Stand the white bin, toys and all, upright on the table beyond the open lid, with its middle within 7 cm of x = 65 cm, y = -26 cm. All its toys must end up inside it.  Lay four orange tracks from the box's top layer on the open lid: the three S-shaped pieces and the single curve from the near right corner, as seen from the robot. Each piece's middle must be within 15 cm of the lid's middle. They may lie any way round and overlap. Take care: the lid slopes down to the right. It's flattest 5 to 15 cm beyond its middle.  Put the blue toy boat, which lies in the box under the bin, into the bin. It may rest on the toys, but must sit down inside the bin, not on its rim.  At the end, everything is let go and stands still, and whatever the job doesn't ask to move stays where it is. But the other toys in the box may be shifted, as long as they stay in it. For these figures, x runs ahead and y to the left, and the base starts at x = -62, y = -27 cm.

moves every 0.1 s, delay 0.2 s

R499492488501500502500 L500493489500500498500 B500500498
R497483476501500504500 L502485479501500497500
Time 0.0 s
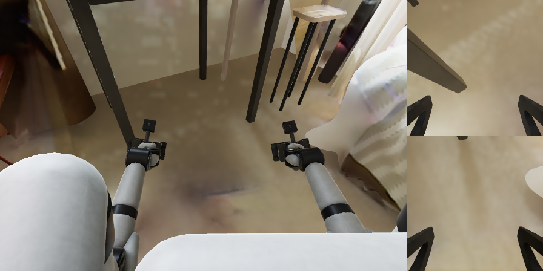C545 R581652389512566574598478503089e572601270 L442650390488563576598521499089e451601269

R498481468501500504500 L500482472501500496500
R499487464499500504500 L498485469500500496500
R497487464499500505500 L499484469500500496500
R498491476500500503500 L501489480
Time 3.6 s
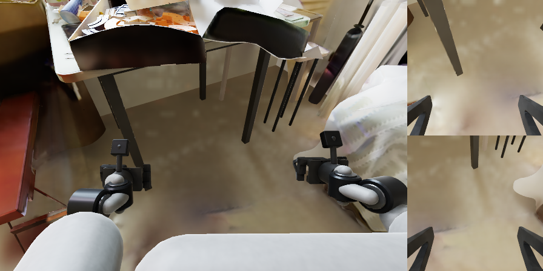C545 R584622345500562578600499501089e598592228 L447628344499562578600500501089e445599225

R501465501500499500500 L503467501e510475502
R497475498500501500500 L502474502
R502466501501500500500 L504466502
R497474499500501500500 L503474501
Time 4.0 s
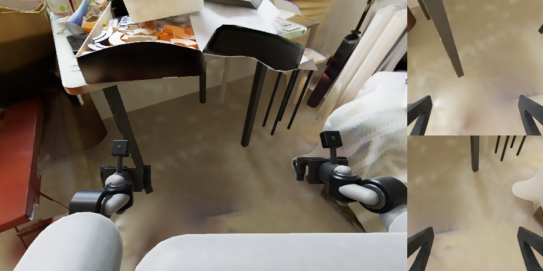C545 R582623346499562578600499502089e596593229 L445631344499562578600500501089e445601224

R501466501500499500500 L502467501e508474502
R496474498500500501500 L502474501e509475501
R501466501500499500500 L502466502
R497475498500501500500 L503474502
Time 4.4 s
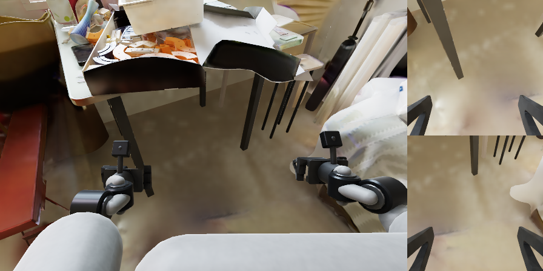C546 R583625344498562578600500502089e597596227 L446634341498562578600500502089e448604222

R501466500500500500500 L503467501
R498474499500501500500 L503475501
R501466501500499500500 L502467501
R497475498500501500500 L502475502
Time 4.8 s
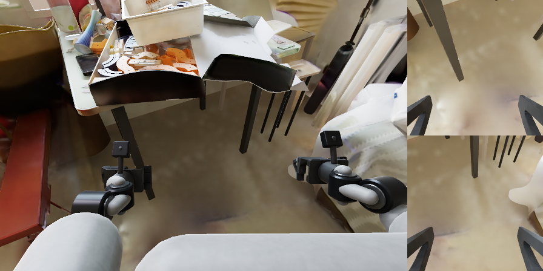C546 R582623346499562579600500502089e597594229 L445632343499562578600500502089e449602224

R501467500500499500500 L502468501e506472502
R497475498500501500500 L502475501e507473501
R501466500500499500500 L503466501
R497475498500501501500 L502473502
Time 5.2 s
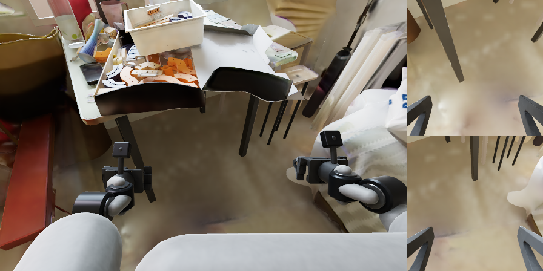C545 R582623348499562579600499502089e596594231 L445633346499562578600500501089e448603226

R502466501500500500500 L502466502
R497474499500501500500 L503474502
R501466500500499500500 L503467501
R497475498500500500500 L503475502
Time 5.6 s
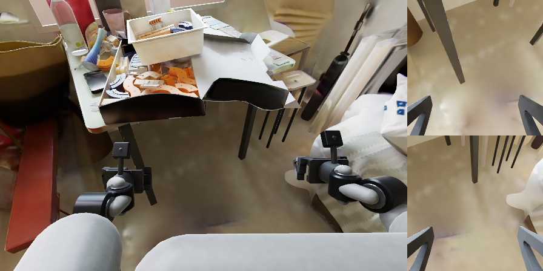C546 R586626347498562578600500502089e601596229 L449636344498562578600500502089e454605224

R501466501500499500500 L502468501
R497475498500501500500 L502475501
R501466500501500500500 L502467501
R497474498500501500500 L502474502
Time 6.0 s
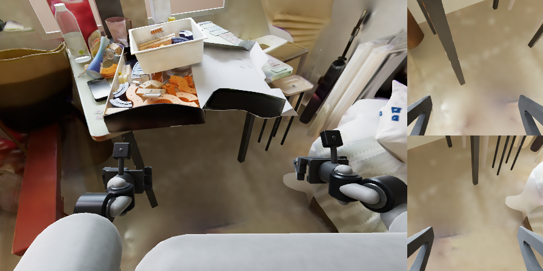C546 R583624345498562578600500502089e598595228 L446635343498562578600500502089e451604223

R501465501501500500500 L502467501
R497474499500501500500 L503475501
R501465501500500500500 L503467501
R497474498500501500500 L503475501
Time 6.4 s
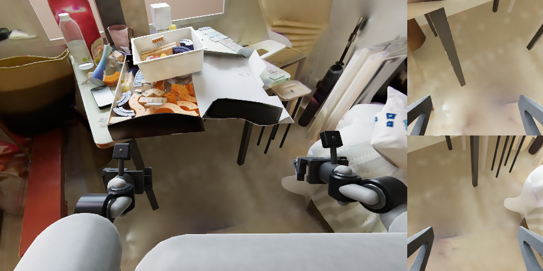C546 R589626347499562578600499502089e603596229 L452637344499562578600500502089e456606224

R501466501501499500500 L502468501
R497474498500501500500 L502475501
R495471500502497499500 L502468501e504472502
R487468501504491500500 L502457501e502478504
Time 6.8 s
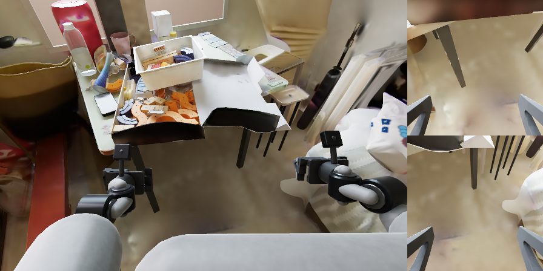C545 R582622344499562578600499502089e600591227 L445634342498562579600500502089e449602222

R485469503506485498500 L505452502499502499500
R483477502506483496500 L505452505500504499500
R486493497502487497500 L500469505500505503500
R483493500502486498500 L508476504498510501500
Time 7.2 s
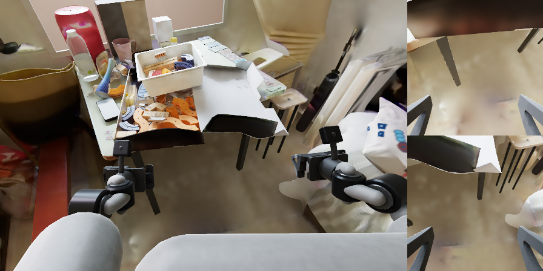C546 R583620347489555583599496516089e613584230 L453630344504564577600495499089e444601226

R478487504505483499500 L518476503495515496500
R475478513502485502500 L517469506495517497500
R474477518497490505500 L519468507496518497500
R472473526490495509500e507485547 L524471507495518495500
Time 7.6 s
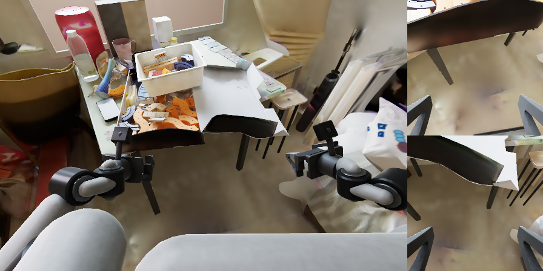C546 R575616349473552581594494535089e621574237 L457621345519567571598492481089e425587234

R473468533487499510500e501487556 L526470510495518495500
R472459541488502511500 L530465519495511490500
R471453546489502511500 L537465522494504485500e506501544
R472458541491501511500 L529468525496501486500e510505539
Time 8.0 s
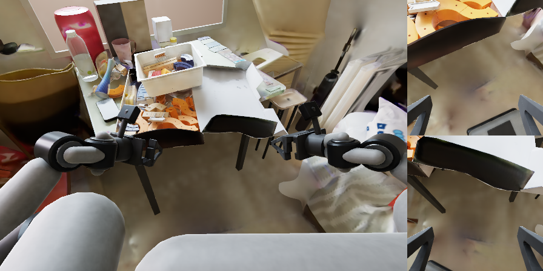C546 R564609359462563568592515537089e622567255 L468610348541570559590480461089e420581246

R474464534492501510500 L520471527498500487500
R482469530492502507500e492443541 L515477524497500489500
R494473523498502503500 L511485514498501493500
R485474522498500505500 L499489517499495498490
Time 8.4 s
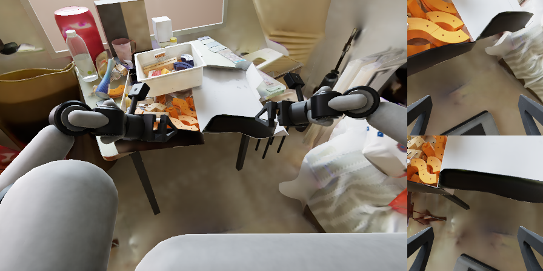C546 R554601369454568557589533532089e618558273 L477601356552565555585463463089e421580258

R476484520491500509500 L491492523498490500490e475439516
R474487519489500509500e478481531 L489492524498489501495
R474482519495501504492e479471526 L472489525499489506489
R475483519497502501492 L468489529500488504489
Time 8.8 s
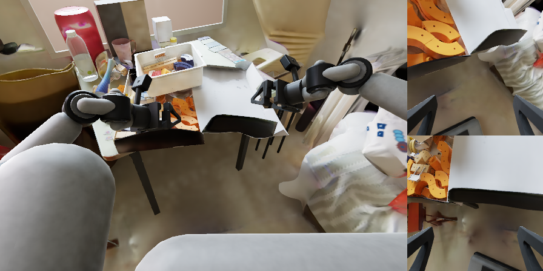C546 R548594379450570551586545524089e612548284 L478600364551566556586457473079e418568266

R474485520498502502500 L469494528499488503495
R483488515 L481494518500493502500
R484494511503503496481e483473510 L483492518500493502489e503474510
R484499510505504493481e478461510 L481494519500491502489e506472512
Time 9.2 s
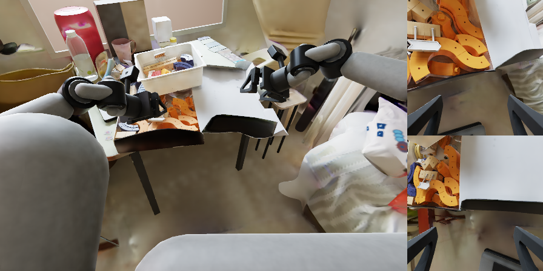C546 R540588386449571549586547521081e604538293 L467600373539569561591460487067e416549271

R481493512506503493490 L477492522500491502494
R483482516507503495500 L485489519501493501500
R488491509504502496500e482479506 L492493512500495500500e506485508
R490499504503501496489 L494497508500497500494
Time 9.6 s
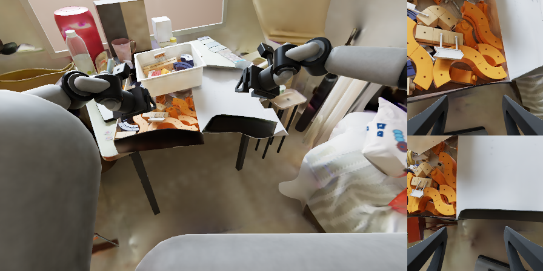C546 R535588389459572556591537518060e597528296 L459598381530570565592462498056e417543274

R492499505503502498489 L493496510500497500494
R491499504502502498493 L492497509500497501500
R493499504502501498500 L495496507500497501500
R494498504502501497500 L496498505e505487505
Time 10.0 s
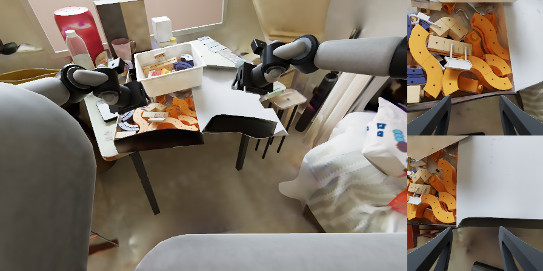C546 R533590390463573558593533517049e592523298 L456598384527570566593463502050e419540277

R495499503502502497500e488490502 L495497506500497500500
R494499503502501498500 L495493508501497500500
R493497503502501499500 L497496506
R497499502 L498497504e504491503
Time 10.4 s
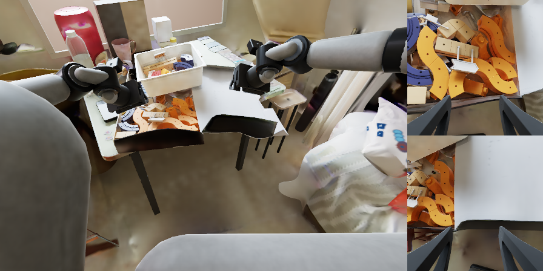C546 R531590391467573560594530516049e588520299 L454599385524572566593463505050e420537278

R498500501 L499497502e503490502
L502495502
L502495502
L501496502
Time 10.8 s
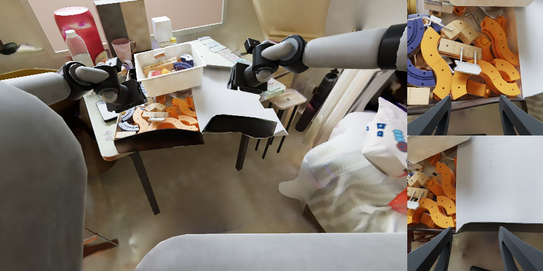C546 R530589392467572561594529516049e586519299 L453599385523572565593465507050e421535279

L501496502
L500497502
L500498501
hold
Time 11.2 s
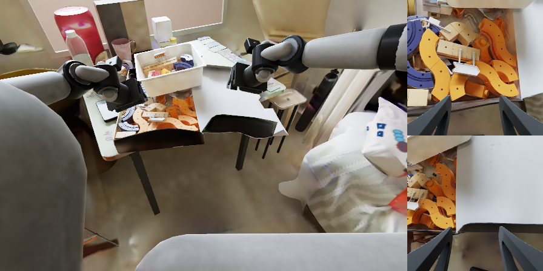C546 R530590392468572561594529516049e586519299 L453598386523572566593464506050e421535279

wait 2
B505499502
B510499503
B515498504
B518497505
B519497505
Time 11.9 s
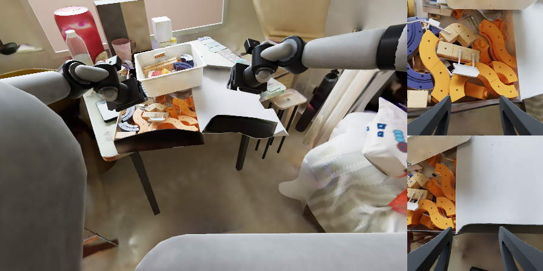C546 R530590393468572561594529516049e586519300 L453598387523572566593464507050e421535280

B519497505
B519497505
B519497506
B519496506
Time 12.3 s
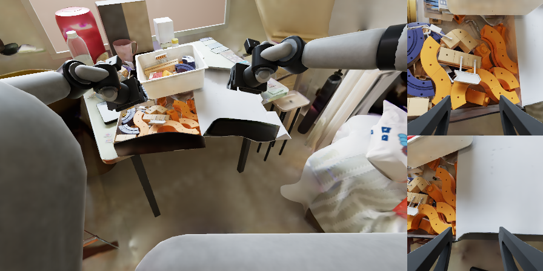C546 R522588392467572561594529517049e580518300 L446597385522572566593464508050e415534278

B519496505
B519496505
B520497505
B520497505
